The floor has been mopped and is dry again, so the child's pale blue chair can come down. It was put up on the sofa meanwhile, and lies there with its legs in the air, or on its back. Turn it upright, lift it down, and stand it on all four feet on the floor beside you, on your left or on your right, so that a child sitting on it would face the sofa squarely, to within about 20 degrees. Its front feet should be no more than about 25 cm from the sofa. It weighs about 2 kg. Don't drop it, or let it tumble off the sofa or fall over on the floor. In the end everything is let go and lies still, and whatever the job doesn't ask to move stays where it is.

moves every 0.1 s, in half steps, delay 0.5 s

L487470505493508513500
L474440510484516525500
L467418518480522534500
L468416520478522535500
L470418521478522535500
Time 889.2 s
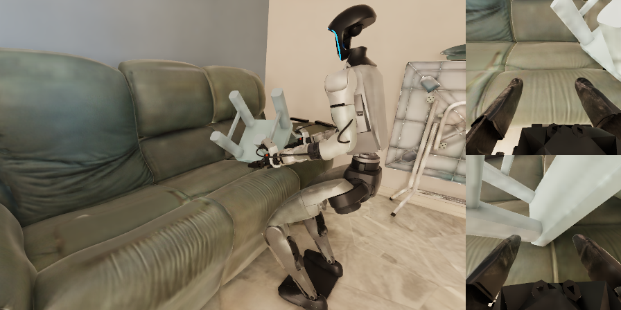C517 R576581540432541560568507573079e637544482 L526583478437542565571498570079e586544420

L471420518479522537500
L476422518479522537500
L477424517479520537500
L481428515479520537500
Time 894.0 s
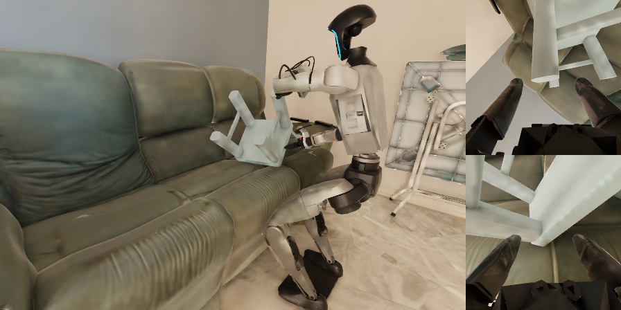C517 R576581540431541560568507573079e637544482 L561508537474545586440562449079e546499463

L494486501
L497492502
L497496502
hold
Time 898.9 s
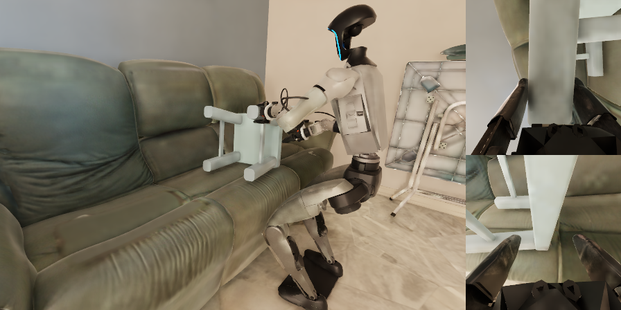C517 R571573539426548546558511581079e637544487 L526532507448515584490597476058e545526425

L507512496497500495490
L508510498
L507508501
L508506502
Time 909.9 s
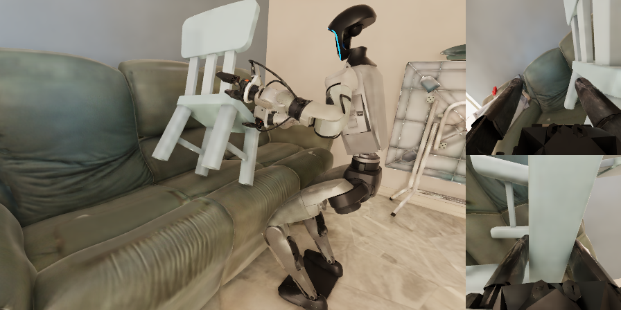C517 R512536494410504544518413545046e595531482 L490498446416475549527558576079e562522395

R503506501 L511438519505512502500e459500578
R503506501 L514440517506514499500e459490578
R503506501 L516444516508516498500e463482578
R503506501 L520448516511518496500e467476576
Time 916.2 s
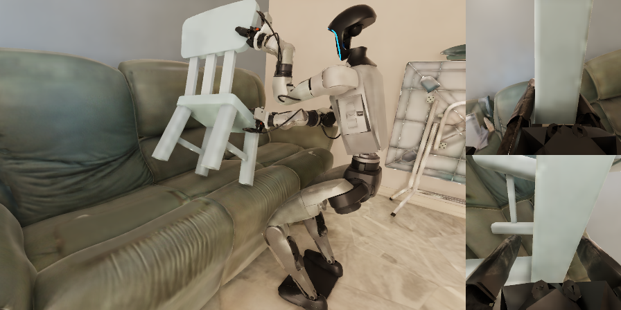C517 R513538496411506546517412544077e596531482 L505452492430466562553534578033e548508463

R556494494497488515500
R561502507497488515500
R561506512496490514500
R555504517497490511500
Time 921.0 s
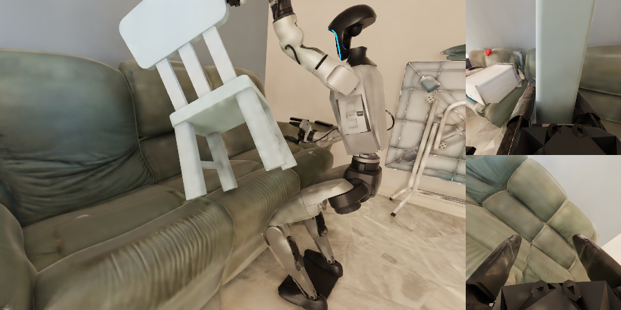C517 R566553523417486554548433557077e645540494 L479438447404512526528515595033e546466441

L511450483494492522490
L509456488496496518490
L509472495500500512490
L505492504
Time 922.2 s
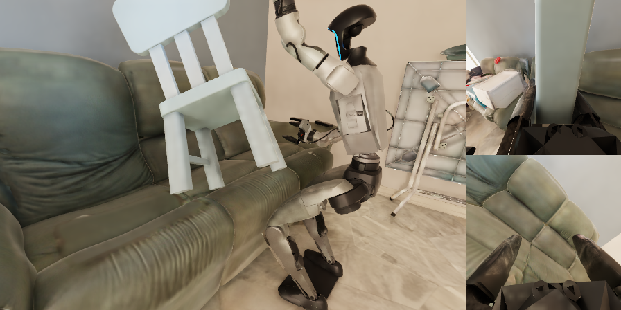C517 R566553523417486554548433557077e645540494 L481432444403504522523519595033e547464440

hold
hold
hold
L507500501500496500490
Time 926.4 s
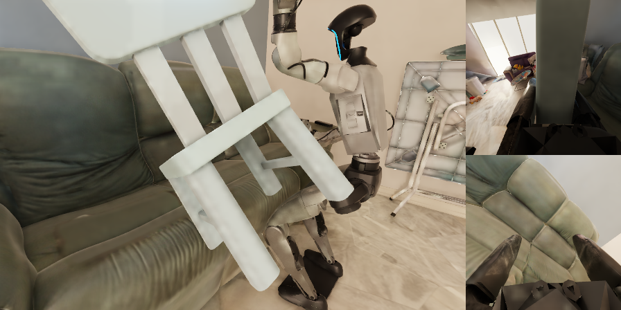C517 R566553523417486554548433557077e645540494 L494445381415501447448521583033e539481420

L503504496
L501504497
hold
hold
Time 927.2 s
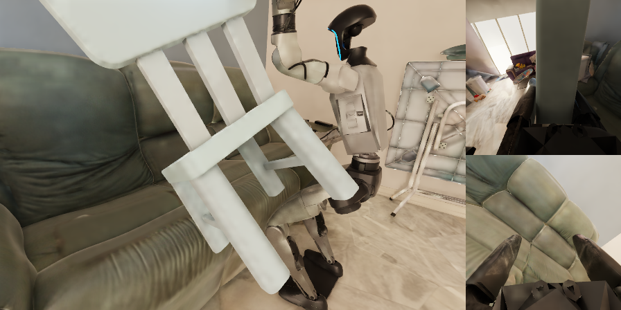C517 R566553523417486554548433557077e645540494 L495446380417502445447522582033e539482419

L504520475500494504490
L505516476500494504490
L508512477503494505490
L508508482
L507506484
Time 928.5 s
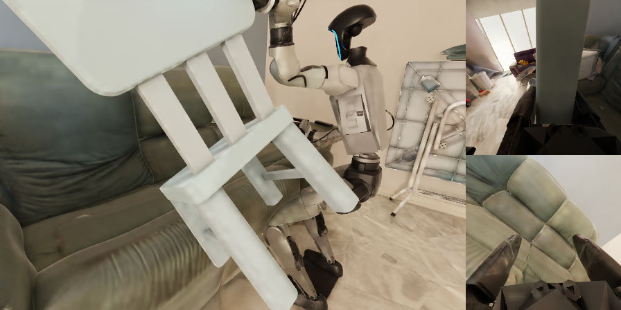C517 R566553523417486554548433557077e645540494 L494456374420504440443523579033e538489417

L510490492
L508490493
L506492494
L504496495
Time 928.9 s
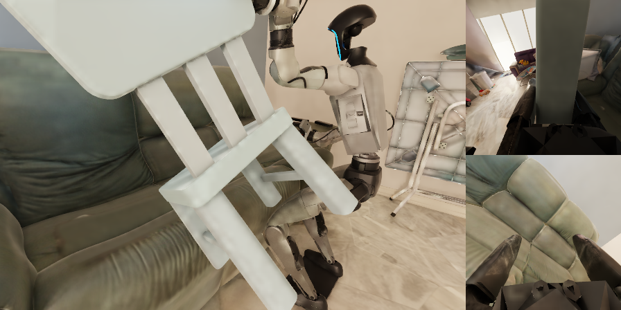C517 R566553523417486554548433557077e645540494 L494456373420504440442522579033e537490417

hold
hold
hold
hold
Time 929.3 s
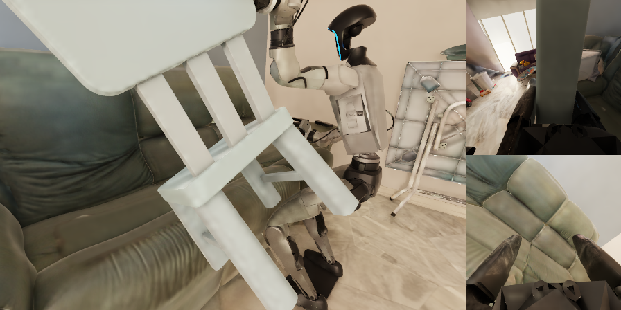C517 R566553523417486554548433557077e645540494 L494456372420503440442522578033e538490417

L501510493502498499490
L504520486501496497490
L507536476503494496490
L509548467503492496490
L512556464505492497490
L517556461508492498490
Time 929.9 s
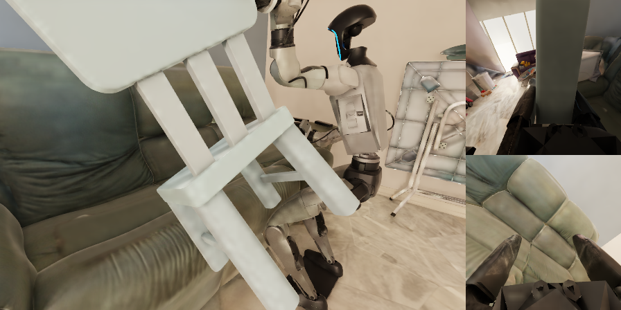C517 R566553523417486554548433557077e645540494 L495455372421502439441523578033e538490417

L518538467506492499490
L517530472504494500490
L513524479
L513520482499496498490
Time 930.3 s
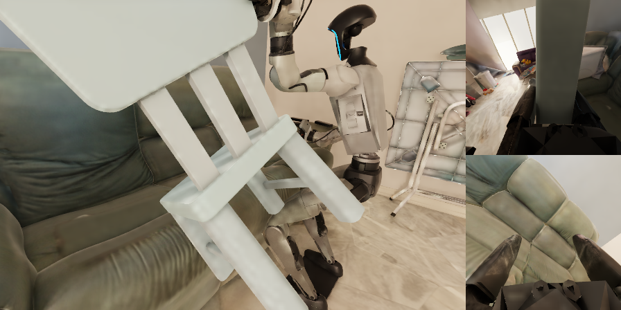C517 R566553523417486554548433557077e645540494 L495462369422505438440524576033e538495416

L511516483
L510512485500496500490
L509510488
L509508491500496500490
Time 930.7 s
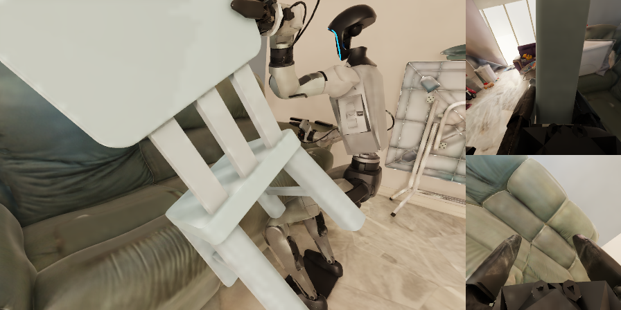C517 R566553523417486554548433557077e645540494 L496470364424509435438522576033e538500416

L509506491
L509506491
L507502492
L506496494
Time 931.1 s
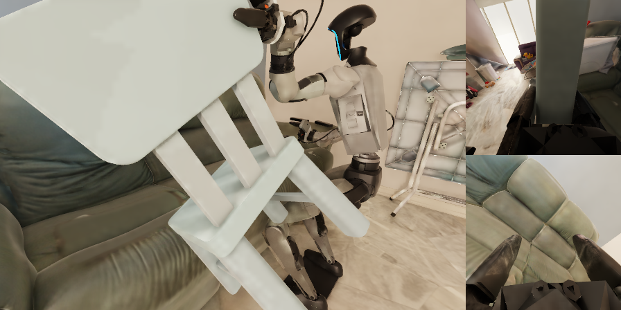C517 R566553523417486554548433557077e645540494 L498475361425510434438522575033e538503416

L503492498
L503492498
L504492500
L503492501
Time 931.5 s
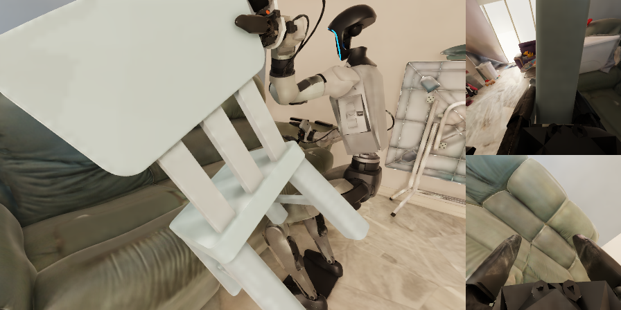C517 R566553523417486554548433557077e645540494 L498478360426511434437522574033e538504416

L503492501
L502494499
L502496499
hold
hold
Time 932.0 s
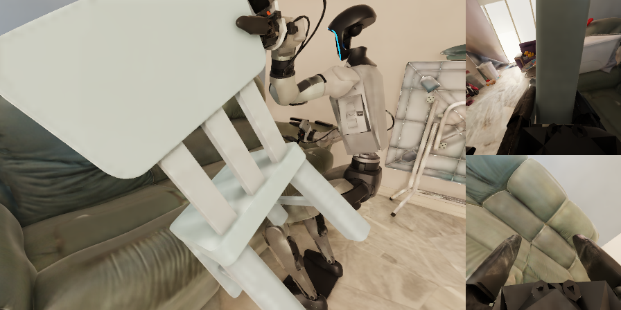C517 R566553523417486554548433557077e645540494 L499477359426510433436522574033e538505416

hold
L501512493503498496490
L499524487504496495490
L499546473507496492490
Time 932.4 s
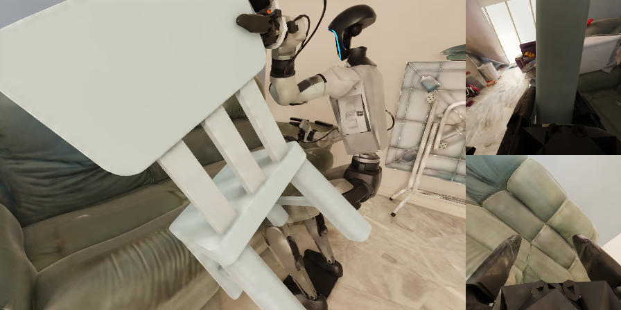C517 R566553523417486554548433557077e645540494 L499477360426510433436523574033e538505416

L499562466510494490490
L498574464511496487490
L497578465513496486490
L499578469516494487490
L499578473516494487490
L500580475517494486490
L501580477516494484490
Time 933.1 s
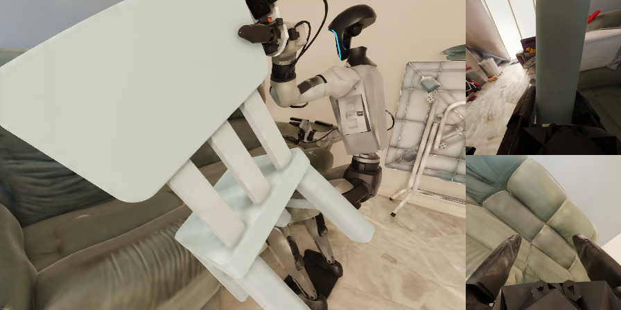C517 R566553523417486554548433557077e645540494 L500484355429515431435523572033e539507415

L501578477516494484490
L504570477514494483490
L504552482509496488490
L504540486508496489490
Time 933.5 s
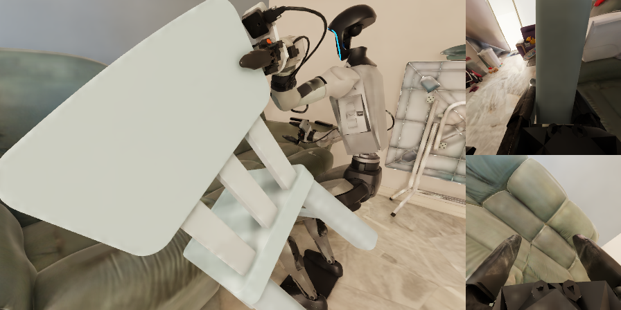C517 R566553523417486554548433557077e645540494 L500496349434526430433522571033e539509414

L500500500500500500490
L500500500500500500490
L503490501
L504492495
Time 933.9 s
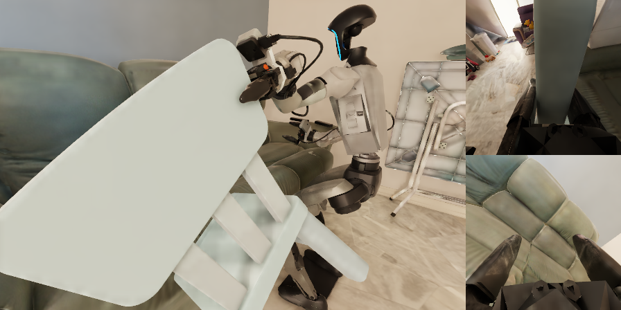C517 R566553523417486554548433557077e645540494 L501511346440541431433520571033e540511414

L504492495
L504492495
L505492497
L503492498
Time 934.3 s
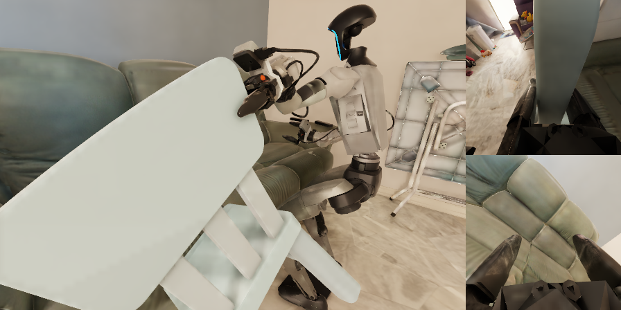C517 R566553523417486554548433557077e645540494 L500514347440544433434519572033e540511414

L503492498
L502494499
L502496499
L501496497
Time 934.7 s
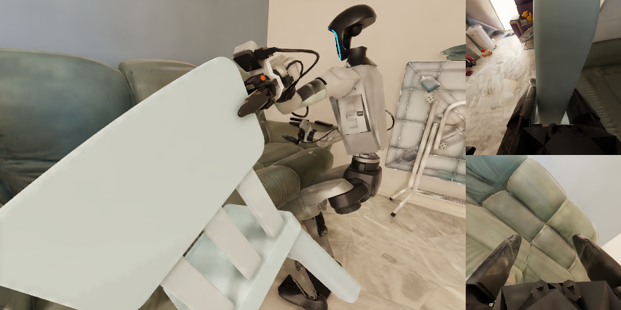C517 R566553523417486554548433557077e645540494 L500514346440544433433519572033e540511414

hold
hold
hold
hold
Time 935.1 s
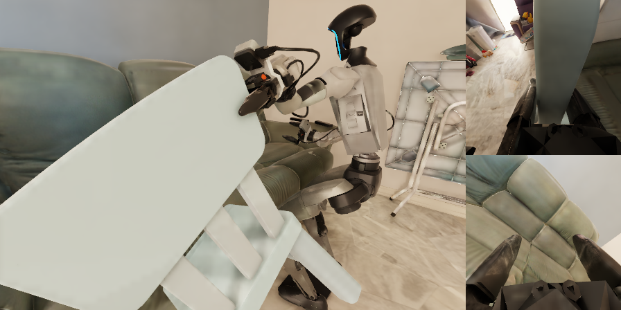C517 R566553523417486554548433557077e645540494 L500513346440543432433520572033e540511414

L505502493
L512506484499500503490
L519520473500500504490
L524532469502500508490
L518540471502500508490
L513550479503502510490
L509558483505502509490
L505562488505502509490
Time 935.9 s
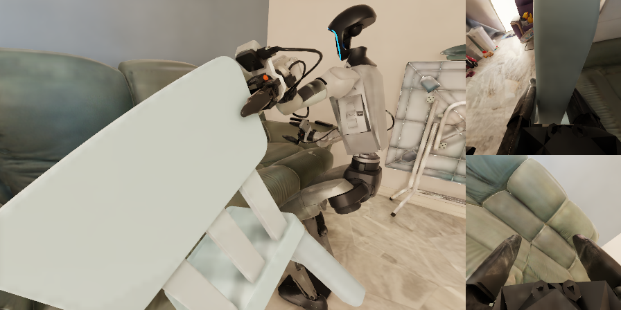C517 R566553523417486554548433557077e645540494 L502514344440543432433520571033e541512413

L503558489505500509490
L501556490502500508490
L501552490500502509490
L501552490500502509490
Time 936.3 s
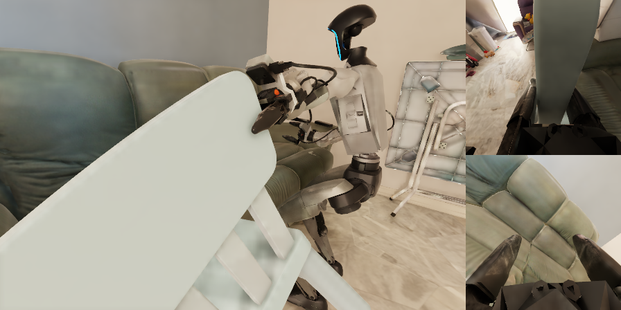C517 R566553523417486554548433557077e645540494 L506521339440541431432519571033e543516411

L501548490500500509490
L500544491500500509490
L499530494500500509490
L498526497500502509490
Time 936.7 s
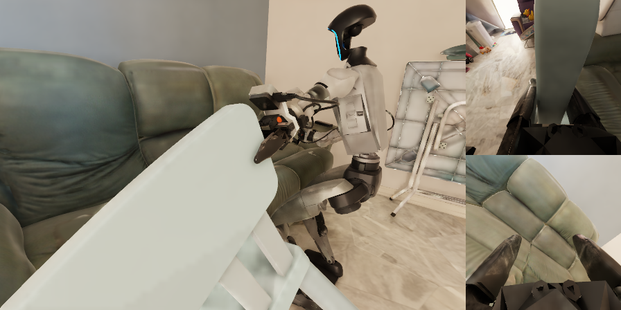C517 R566553523417486554548433557077e645540494 L507533338439542433432516571033e545520411

L499522498500500509490
L498520497499500507490
L502514495499500507490
L503510494499500507490
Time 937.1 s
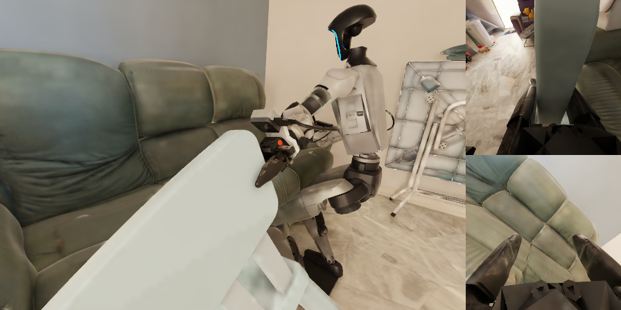C517 R566553523417486554548433557077e645540494 L507542336439541432432516571033e548524411

L503504494499498507490
L503510496
L504516495
L505522497
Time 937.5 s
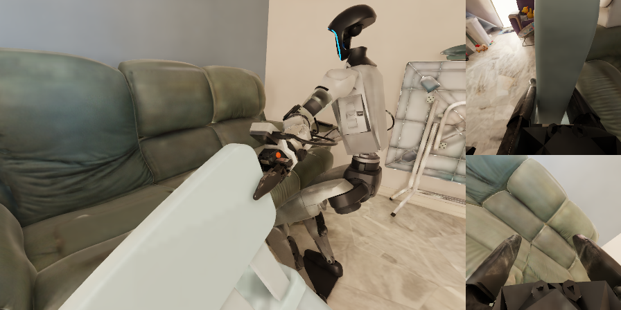C517 R566553523417486554548433557077e645540494 L507547337438541433432514572033e550525411

L506524499
L507524501505498502490
L510524501507498501490
L510524501509498500490
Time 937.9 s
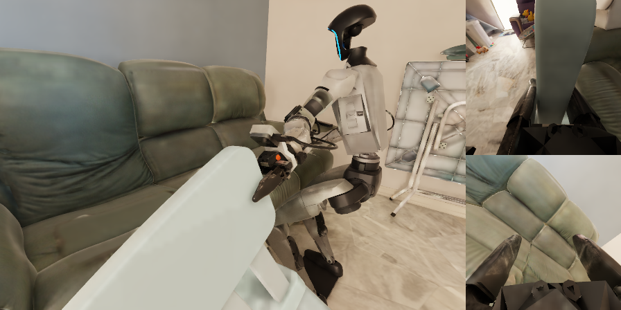C517 R566553523417486554548433557077e645540494 L506548336437538432432514572033e550526410

L511524503508498498490
L509524504508498498490
L507524505508500498490
L507522505508500498490
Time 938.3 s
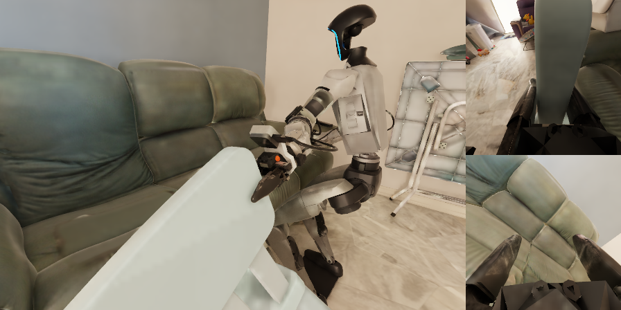C517 R566553523417486554548433557077e645540494 L506547335436536432432515572033e551526409

L504520507506500499490
L499518507505500497490
L499518507
L499516507
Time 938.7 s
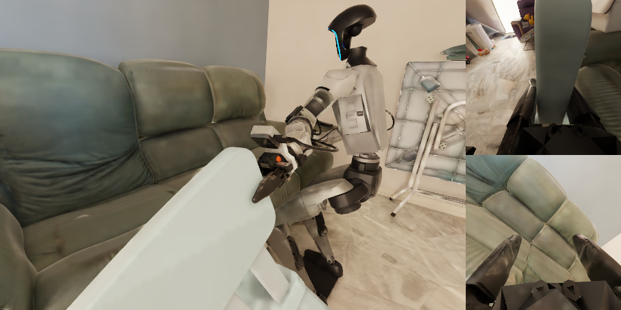C517 R566553523417486554548433557077e645540494 L506547335437536431431514571033e551526409

L499516507
L499514507
L500512504
L500512504
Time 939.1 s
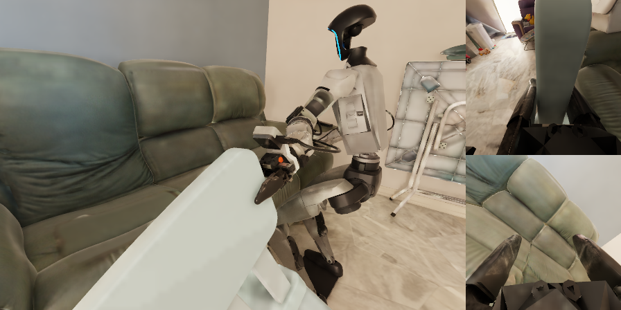C517 R566553523417486554548433557077e645540494 L507548334437535431431514571033e551526409

L500512504
L500512504
L500510504
L500510504
L500508504
L499508503
L501508502
L501508502
L502508503
L499506503
L501506502
L501506502
L501504502
L501504502
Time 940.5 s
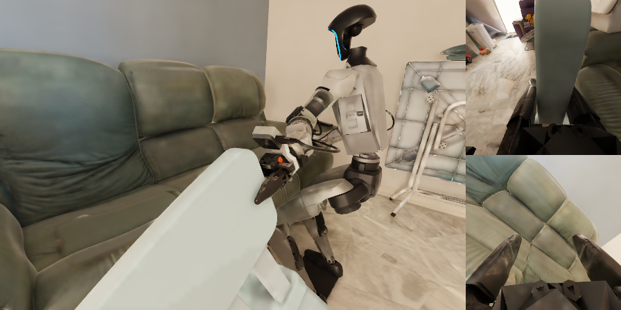C517 R566553523417486554548433557077e645540494 L507548334437535431430514570033e551526409

L501504502
L501504502
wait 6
L504488503501502502490
L506472503505500504490
L509466504507500508490
L506462506507500512490
L498462501502502512490
L492462498498502513490
L486460496493504513490
L489456492491502512490
L488456491491502512490
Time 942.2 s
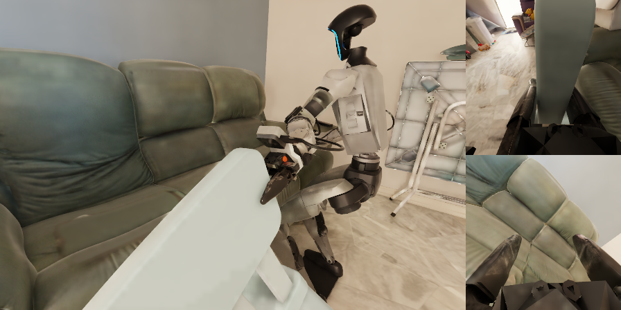C517 R566553523417486554548433557077e645540494 L510548335439540431429512570033e551526410

L488456491491502512490
L488456491491502512490
L492458490490500510490
L495458487489500509490
